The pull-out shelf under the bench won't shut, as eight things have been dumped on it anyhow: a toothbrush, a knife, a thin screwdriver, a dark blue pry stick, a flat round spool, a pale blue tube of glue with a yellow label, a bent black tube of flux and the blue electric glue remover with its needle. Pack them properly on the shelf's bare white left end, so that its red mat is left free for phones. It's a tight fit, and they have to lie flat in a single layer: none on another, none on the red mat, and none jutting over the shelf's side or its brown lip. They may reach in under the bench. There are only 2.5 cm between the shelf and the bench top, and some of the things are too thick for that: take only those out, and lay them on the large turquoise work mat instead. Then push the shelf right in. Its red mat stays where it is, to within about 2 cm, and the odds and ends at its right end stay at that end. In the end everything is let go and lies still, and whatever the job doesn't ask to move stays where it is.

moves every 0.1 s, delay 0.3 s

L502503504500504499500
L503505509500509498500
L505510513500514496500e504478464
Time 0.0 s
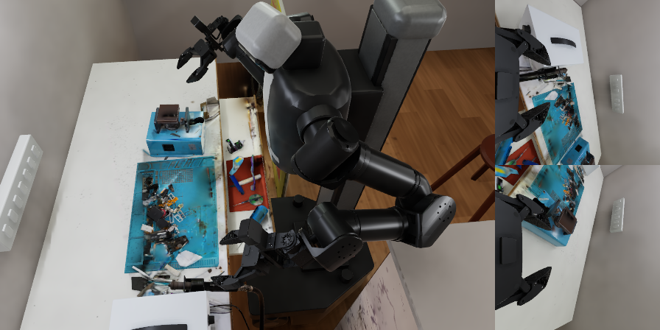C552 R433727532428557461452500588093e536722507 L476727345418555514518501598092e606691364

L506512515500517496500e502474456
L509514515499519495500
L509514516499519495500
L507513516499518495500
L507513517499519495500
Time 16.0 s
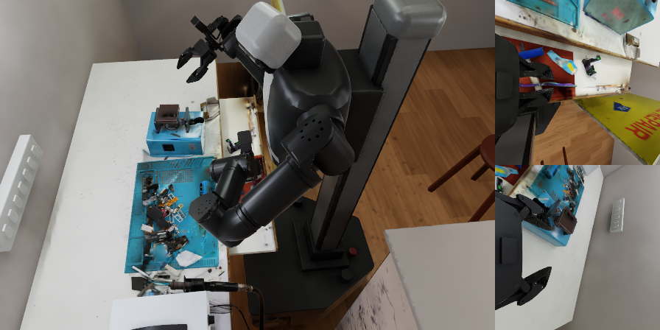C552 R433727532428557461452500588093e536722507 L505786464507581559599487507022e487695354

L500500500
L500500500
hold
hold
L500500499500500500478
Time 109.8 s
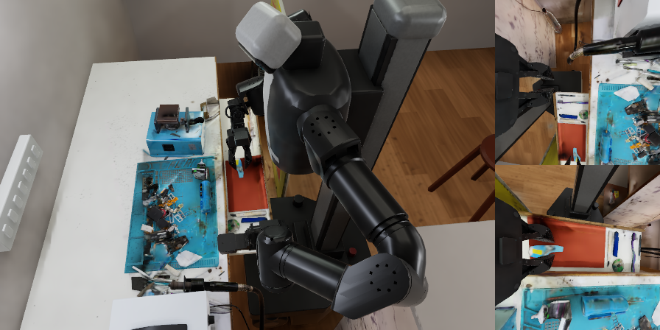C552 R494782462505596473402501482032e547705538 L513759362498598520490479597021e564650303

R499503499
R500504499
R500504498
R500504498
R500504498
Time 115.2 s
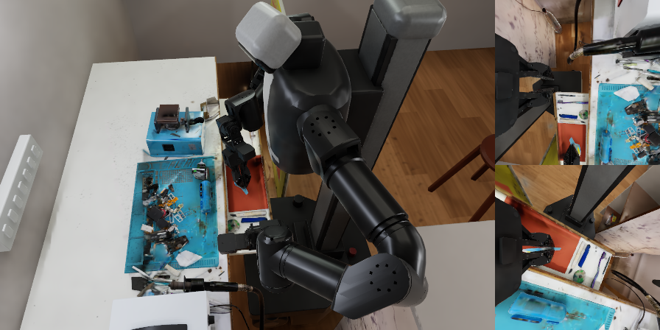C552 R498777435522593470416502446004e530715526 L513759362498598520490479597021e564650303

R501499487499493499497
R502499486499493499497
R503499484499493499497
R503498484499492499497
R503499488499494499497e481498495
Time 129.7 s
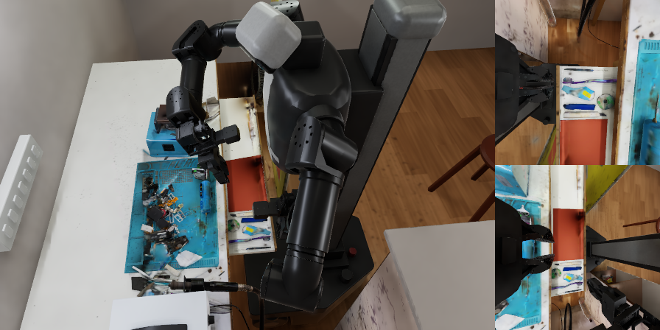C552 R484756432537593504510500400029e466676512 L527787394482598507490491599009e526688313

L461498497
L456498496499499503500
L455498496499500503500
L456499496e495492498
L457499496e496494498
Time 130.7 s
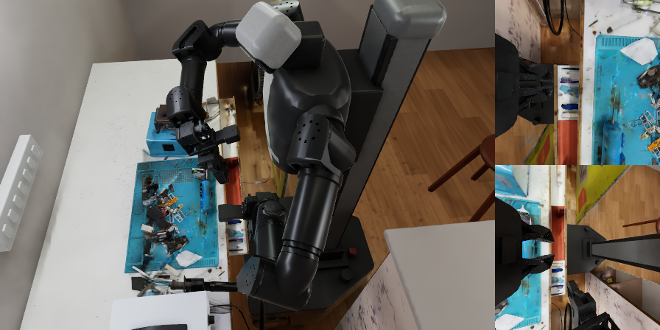C552 R484756432537593504510500400029e466676512 L501788392484598507491491599009e519682312

L480499499
L483499499
L487499499
L489499499
L490499499
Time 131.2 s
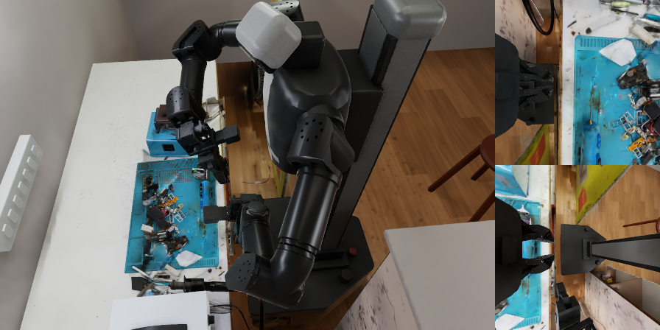C552 R484756432537593504510500400029e466676512 L490788390483598507491491599009e515679313

L490499499
L490499499e501503501
L490499499e501503501
L488499499
L488498498
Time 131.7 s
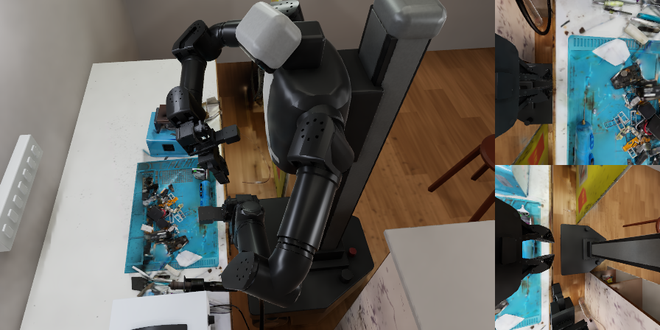C552 R484756432537593504510500400029e466676512 L487788390483598507491491599009e514679313

L488498498
L488498498
L488498498
L488498498
L488498498
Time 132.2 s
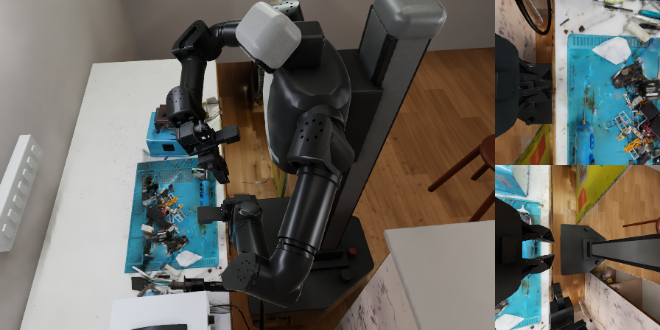C552 R484756432537593504510500400029e466676512 L487788390484598507491491599009e515679313

L488498498
L488498498
L488498498
L501493499500499501500
L515488500500500500500
L525473497500501500540
L532462493500501499540
L528455489501500499532
L524453487501500500514
L513471491500500500505e527484489
L504490498
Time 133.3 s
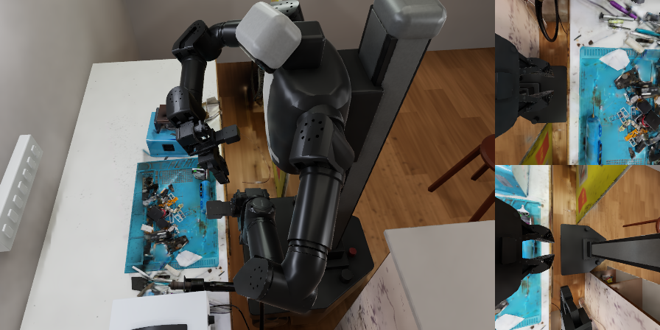C552 R484756432537593504510500400029e466676512 L496776388484598507492492599040e521675308

hold
hold
hold
hold
hold
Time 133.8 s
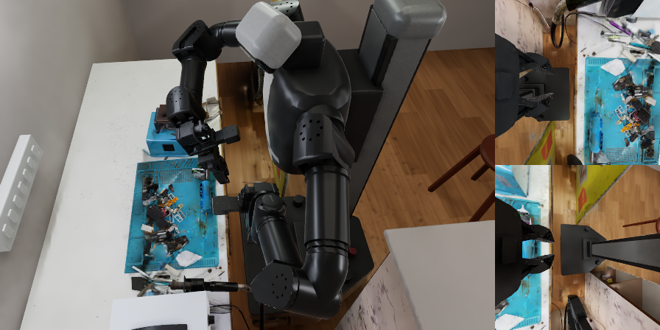C552 R484756432537593504510500400029e466676512 L500766386484598507492491599049e530669304

hold
hold
hold
hold
hold
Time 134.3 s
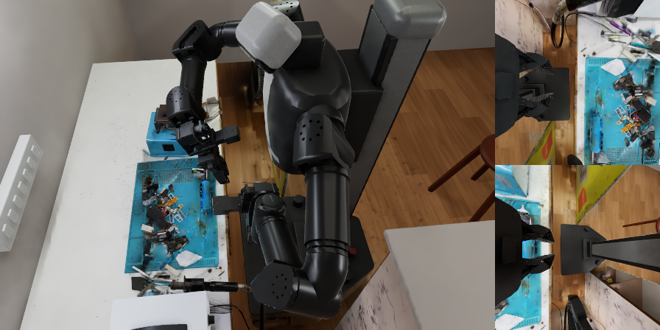C552 R484756432537593504510500400029e466676512 L500766386484598507492491599049e530669304

hold
hold
hold
hold
hold
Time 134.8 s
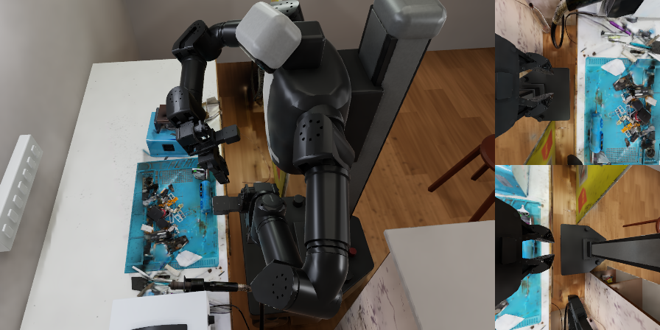C552 R484756432537593504510500400029e466676512 L500766386484598507492491599049e530669304

done
